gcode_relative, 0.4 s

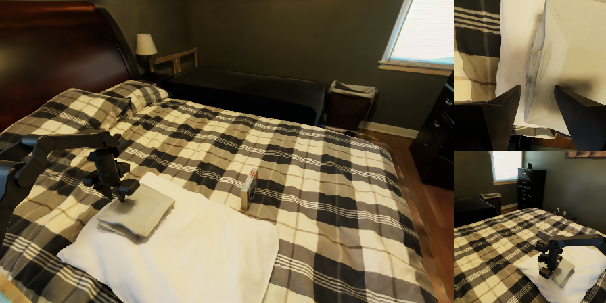R 426 145 111, -3 -1 -100, 21 -98 1, 44. Camera 101 -466 697, 74 38 -55, 47 -89 1

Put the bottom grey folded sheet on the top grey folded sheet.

G91 G1 X-3.4 Y-2.7 Z23.9 A0.3 B-2.0 C0.3 S51.8
